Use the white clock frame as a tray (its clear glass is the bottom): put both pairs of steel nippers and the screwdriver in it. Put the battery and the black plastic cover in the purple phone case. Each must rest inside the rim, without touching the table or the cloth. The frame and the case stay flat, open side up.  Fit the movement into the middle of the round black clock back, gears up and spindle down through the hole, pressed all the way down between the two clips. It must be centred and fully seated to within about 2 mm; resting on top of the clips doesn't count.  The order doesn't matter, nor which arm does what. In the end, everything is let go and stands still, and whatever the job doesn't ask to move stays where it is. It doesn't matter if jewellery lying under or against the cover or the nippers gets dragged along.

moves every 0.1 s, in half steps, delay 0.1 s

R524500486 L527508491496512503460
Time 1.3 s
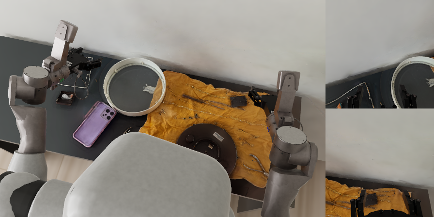C569 R581711348508557582600500490070e566705221 L445716383538561569588500452071e414702262

R545500470 L554514484493526505460
R560502461 L568518480491530506463
R558502459 L566516482491530508482
R560502459 L568518480491532508493
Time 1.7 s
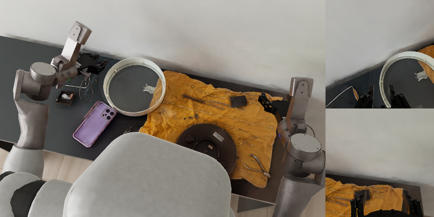C569 R591711342507557582600501491070e570702215 L457720379548567557577500436023e409700266

R560502459 L566516482492530510500
R560502461 L566518482494530509500
R560504461 L566516482494532509500
R560506459 L566518482494530509500
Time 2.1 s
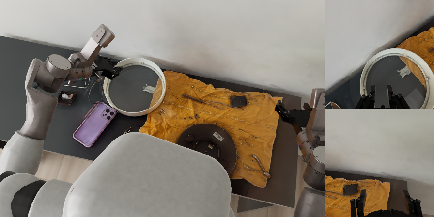C569 R602710334507556582600500491070e575699208 L471724375555573541560499420023e405696275

R560506459 L564516485496530511500
R538504473e520480474 L566516482496532511500
R516504489e514488485 L564514483496530511500
R502504498 L566516482496530511500
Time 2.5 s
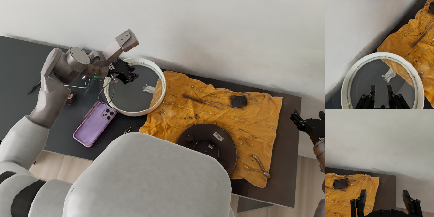C569 R610711329508557582600500490070e578696203 L484727371557578526542500409023e405693286

L566516482498532511500
L566516484498532511500
L566516484498530511500
L568514484498530511500
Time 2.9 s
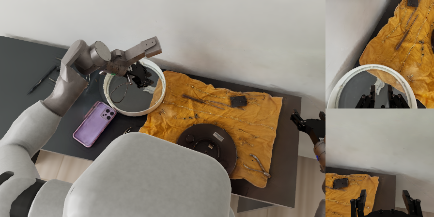C569 R610711329508557582600500490070e578695202 L497731367555583511521500402023e409689297

L568514482500530512500e530466566
L566514484500530512500e530462566
L562516485502532514500
L566516484502532512500
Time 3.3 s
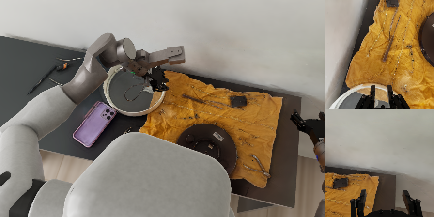C569 R610711329508557582600500490070e578695202 L510734363549587500500500400023e416684309

L568516482502530510500
Re509492494 L539508491501518506500e529468538
Re511492494 L535506492501516506500e525464538
L530510499504518510500
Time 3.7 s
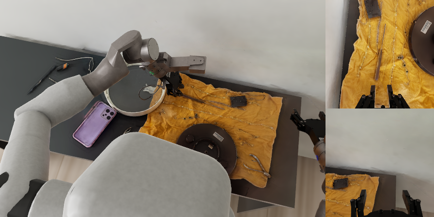C569 R610711329508557582600500490070e579695202 L520737359545589492485499401023e424680316

L541510491501518508500
L524506496501510504500
L520504497503508504500e516474522
L518504497503510504500e516470524
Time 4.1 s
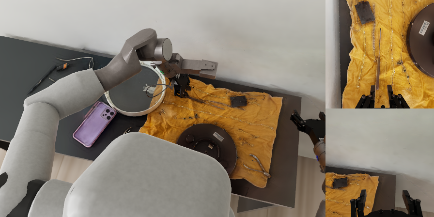C569 R610711329508557582600500491070e579695202 L526738358540591489475499403023e430676320

L516504499503512506500
L516504499501508504500
L516504497503506504500
L514502498502506502500e513480514
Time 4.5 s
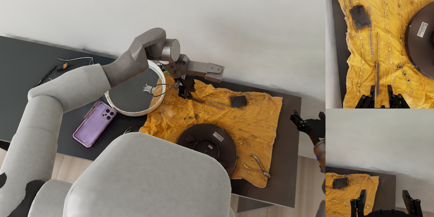C569 R610711329508557582600500490070e580694201 L529739357537592488469500405023e434672323

Re509492494 L513502496500506502500e513476516
Re511492494 L509502503503506504500
L508502501
L504502499
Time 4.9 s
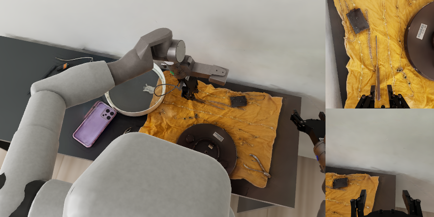C569 R610711329508557582600500490070e581694201 L531740356535593487466500406023e436670325

L500500502e501490506
Le501490506
L499500504
hold
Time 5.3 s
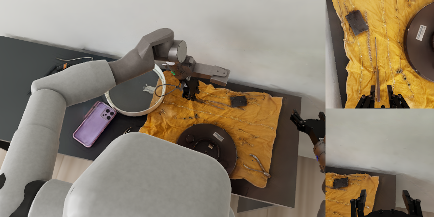C569 R610711329508557582600500490070e581694201 L532740356535593487465500406023e437669326

hold
hold
hold
hold
hold
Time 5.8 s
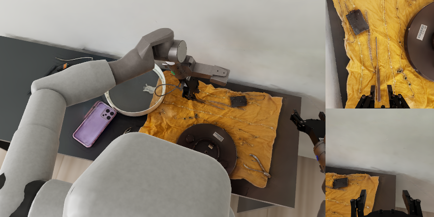C569 R610711329508557582600500490070e581693201 L532740356535593487465500406023e437669325

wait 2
L503518504500500500494
L507532505500498500494
L506534499
L505530495
L504526497
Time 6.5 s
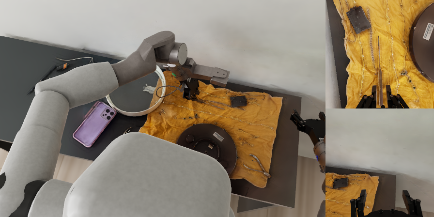C569 R610711329508557582600500490070e581693201 L533745357535593487466500406017e439670325

L502524498500498502500
L502520498e504498501
L503518495e505496503
L500512502
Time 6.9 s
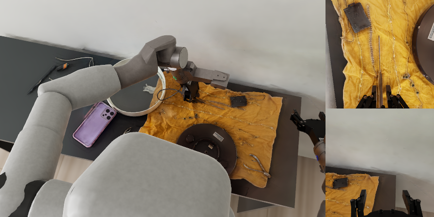C569 R610711329508557582600500490070e581693201 L533749357535593488467500406017e440671324

L502512500
L502512500
L501510496
L499506496
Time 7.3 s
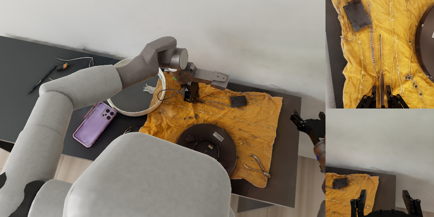C569 R610711329508557582600500490070e581693201 L533751358535593488467500406017e441671324

L501504496
L502504498
L502504498
L500502498
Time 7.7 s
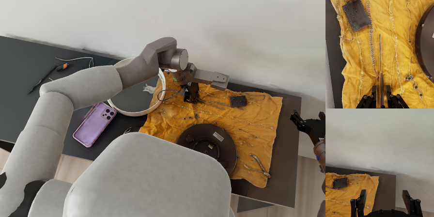C569 R610711329508557582600500490070e581693201 L533752357535593488467500406017e441671324

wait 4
L500502500
L500504500
hold
hold
hold
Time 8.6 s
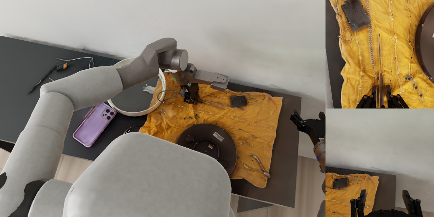C569 R610711329508557582600500490070e581693201 L533752357535593488467500406017e441671324

hold
L500504500500498500482
L500508500500498500482
L498506502500500500492
L498506502500500500493
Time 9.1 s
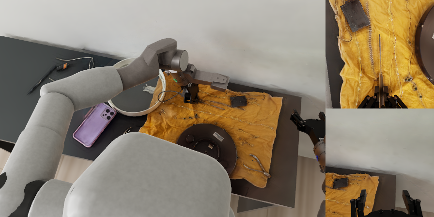C569 R610711329508557582600500490070e581693201 L534752357535593487467500406008e441671324

L498476502500498500493
L498448502
L501424504
L503418508
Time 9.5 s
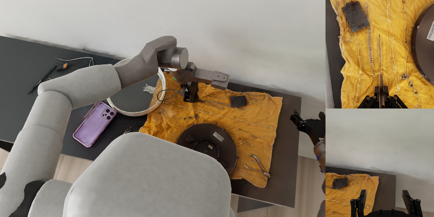C569 R610711329508557582600500490070e581693201 L533745356534593487468499405008e440670325

L503448506
L503478506
L500494502
L500496502
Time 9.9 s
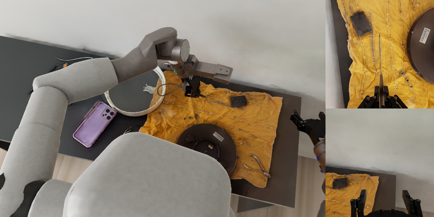C569 R610711329508557582600500490070e581693201 L533739357535593488468500405008e438667327

L500496502
L500496502
L500496502
L500496502
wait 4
L472498505500498500492
L447498509500494500492
L431500514500492500492
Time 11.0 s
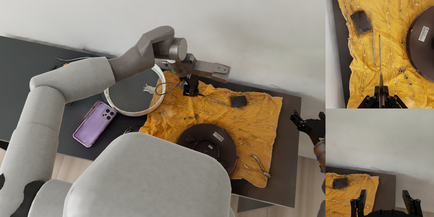C569 R610711329508557582600500490070e581693201 L530738358535593488469500405008e435666327

L433502510500492500492
L433500512500492500492
L433500512500492500492
L433500512500492500492
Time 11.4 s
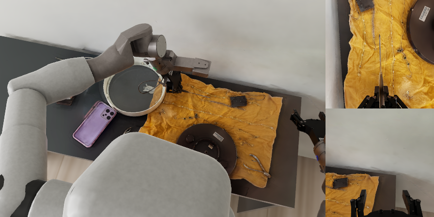C569 R610711329508557582600500490070e581693201 L515737361536593491475500403008e422665324

L435500509500492500492e445484487
L435500511500492500492e447482487
L431500514500494502492
L431500514500494502492
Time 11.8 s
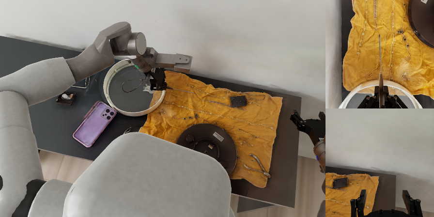C569 R610711329508557582600500490070e581693201 L502737364537593493480500402008e411663321

L433500512500492500492
L433500510500492500492
L433500510500492500492
L433500512500492500492
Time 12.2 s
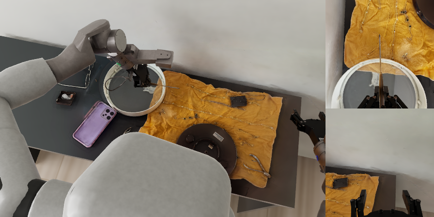C569 R610711329508557582600500490070e581693201 L490736366537593494485500401008e403661318

L433502512500492500492
L435504511500492500492
L437504509500492500492
L452522506
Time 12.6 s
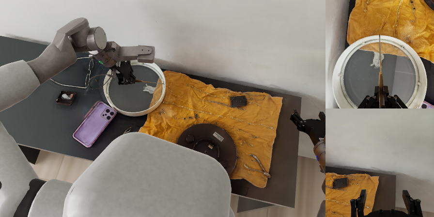C569 R610711329508557582600500490070e581693201 L477736369537593497491500400008e396659313

L470538503
L486532498
L493532497
L500534498
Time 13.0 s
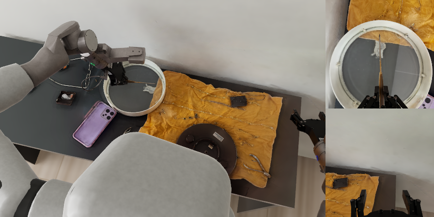C569 R610711329508557582600500490070e581693201 L471741370538593498492501400008e394659311

L499536494
L499530494
L499526496
L499520496
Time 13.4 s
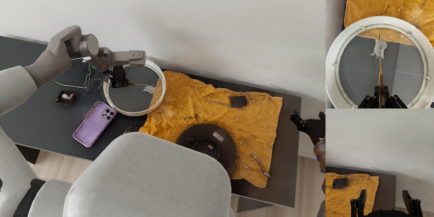C569 R610711329508557582600500490070e581693201 L471746370538593498492501400008e395661311

L499518496
L499520496
L499520496
L499518496
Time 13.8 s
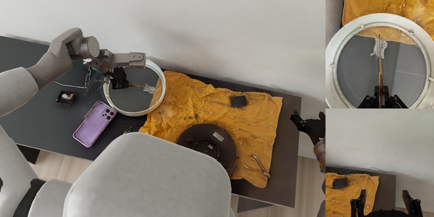C569 R610711329508557582600500490070e581693201 L471749370538593498493500400008e396662311

L499514496
L499512496
L501508496
L501506496
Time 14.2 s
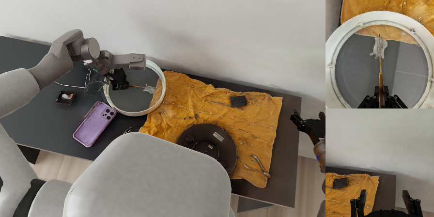C569 R610711329508557582600500490070e581693201 L471750370538593498493500400008e396662311

L499506496
L499506496
L499504496
hold
hold
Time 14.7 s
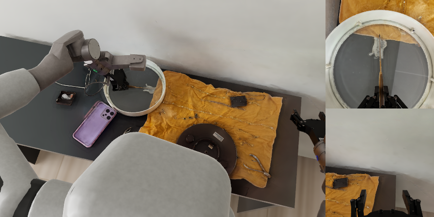C569 R610711329508557582600500490070e581693201 L471750370537593497492500400008e396662311

L500500500500498500514
L500500500500498500509
L500500500498500500507
hold
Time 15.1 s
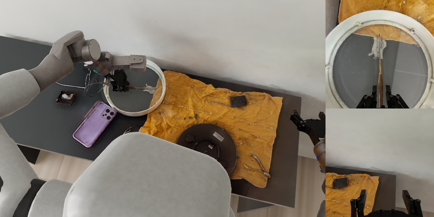C569 R610711329508557582600500490070e581693201 L471751369537593497493500400016e396663311

hold
hold
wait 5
L500472500
L500442500
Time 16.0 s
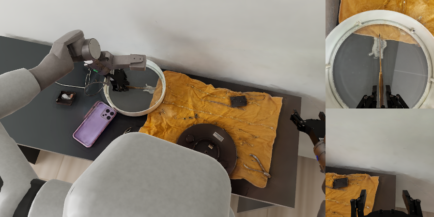C569 R610711329508557582600500490070e581693201 L471750369537593496493499400016e396662311

L489436508502496500513
L478448512504494499513
L458470516502490500509
L445484520500486500500
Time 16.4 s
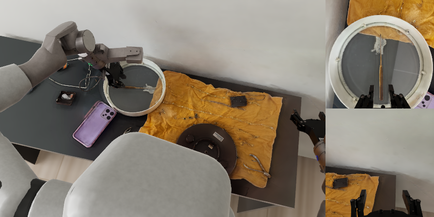C569 R610711329508557582600500490070e581693201 L467739371537593498496500400028e392658310

L433496524500482500500
L429500523500482500500
L427504523500482500500
L429502523500482500500
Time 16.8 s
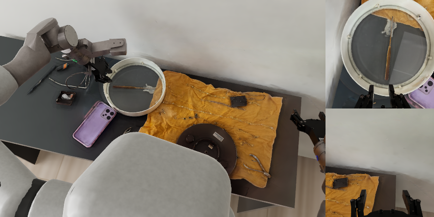C569 R610711329508557582600500490070e581693201 L454739375537593503508500400029e387655306

L427502523500482500500
L427502523500482500500
L427502523500482500500
L429502523500482500500
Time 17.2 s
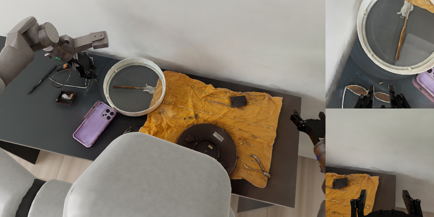C569 R610711329508557582600500490070e581693201 L440739380537593507520499402029e384653303

L427502523502480502500
L427502523502482502500
L427502521500482500500
L429502523500482500500
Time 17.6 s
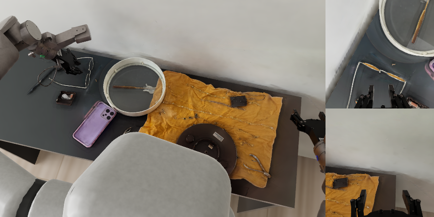C569 R610711329508557582600500490070e581693201 L426739384535593512532500405029e382652301

L432502520500484500500
L444502516500486500500
L454502514500488500500e499510496
L475500506500494500500e502510498
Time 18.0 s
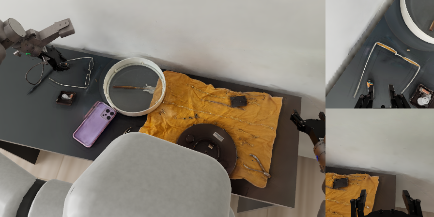C569 R610711329508557582600500490070e581693201 L415740388534593516542500409029e382652300

L481502505500494500500
L481502505500494500500
L477502506
L483500505500496500500
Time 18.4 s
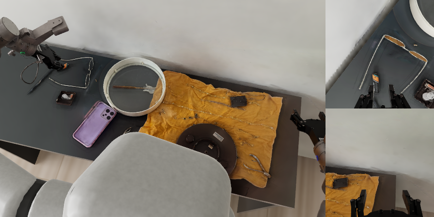C569 R610711329508557582600500490070e581693201 L411740389533593517544500410029e382653300

L485500507500496500500
L487498506500496500500
L487498506
L487498506500496500500
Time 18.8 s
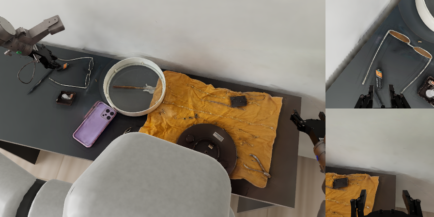C569 R610711329508557582600500490070e581693201 L408740390533593517547500412029e382653300

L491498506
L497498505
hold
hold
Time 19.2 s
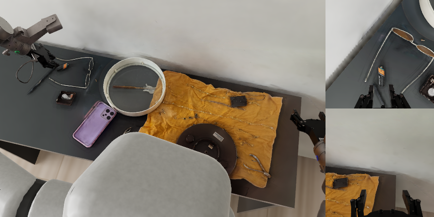C569 R610711329508557582600500490070e581693201 L407740390532593517548500412029e382653300

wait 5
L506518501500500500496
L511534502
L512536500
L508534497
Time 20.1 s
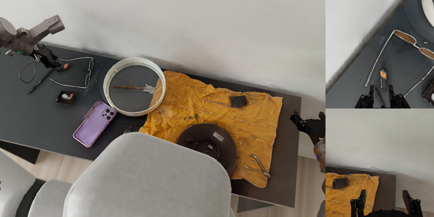C569 R610711329508557582600500490070e581693201 L408743392533593518548500412026e384655301

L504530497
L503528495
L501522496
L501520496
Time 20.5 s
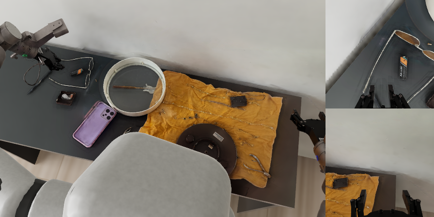C569 R610711329508557582600500490070e581693201 L409748392533593518548500412026e385657302

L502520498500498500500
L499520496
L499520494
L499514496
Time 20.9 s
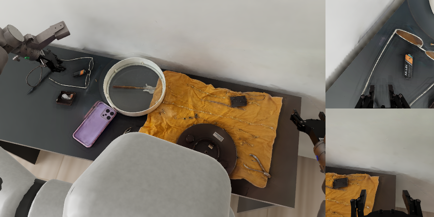C569 R610711329508557582600500490070e581693201 L410751392533593519549501413026e386658303

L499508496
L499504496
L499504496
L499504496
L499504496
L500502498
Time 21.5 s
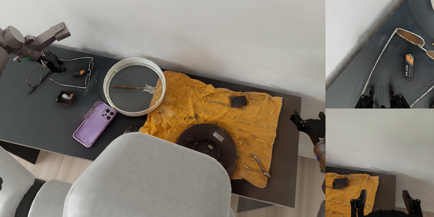C569 R610711329508557582600500490070e581693201 L410752392533593519549500413026e386659303

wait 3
L500476500
L500450500
L508442501
L516450499
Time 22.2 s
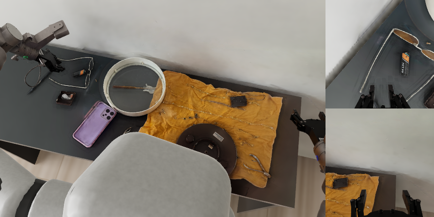C569 R610711329508557582600500490070e581693201 L410747391532593518549500413026e384656302

L532468488502506500500
L544480482502508500500
L553492476500508498500
L552500473500508498500
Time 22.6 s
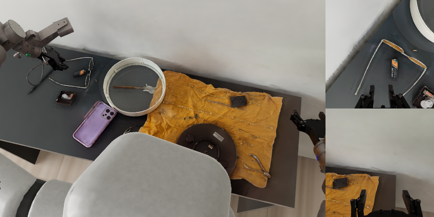C569 R610711329508557582600500490070e581693201 L418741387533593517546500411026e382654299

L543514480500508500500
L532524486
L519522493
L511522496
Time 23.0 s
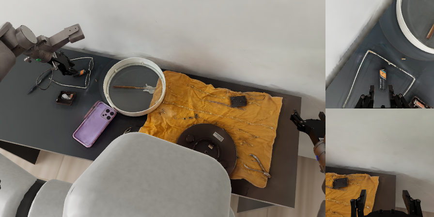C569 R610711329508557582600500490070e581693201 L424745384534593516542500409026e382655299

L506524501
L506524501
L504520501
L504516501
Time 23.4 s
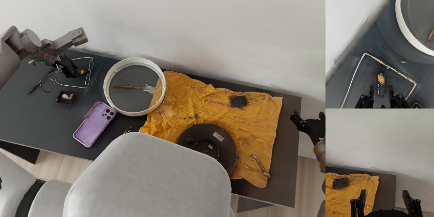C569 R610711329508557582600500490070e581693201 L425749385534593516543500410026e383657300

L504516499
L502512500
L500512500
L500514500
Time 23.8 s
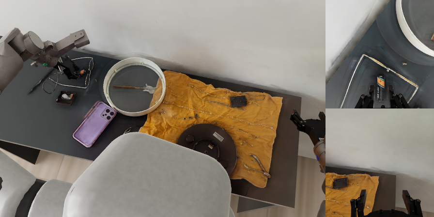C569 R610711329508557582600500490070e581693201 L426751385534593516543500410026e384658300

L500510500
L500504500
hold
hold
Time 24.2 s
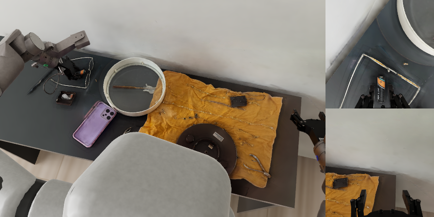C569 R610711329508557582600500490070e581693201 L426752385534593516543500410026e385658301

hold
L502502500500500500474
L502504500500500500474
L500504500500500500485
L500504500500500500487
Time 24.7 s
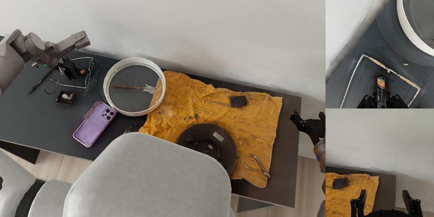C569 R610711329508557582600500490070e581693201 L426752385534593516542500409013e384658301

L500476498500500500487
L500448498500500500487
L499426504
L501422508
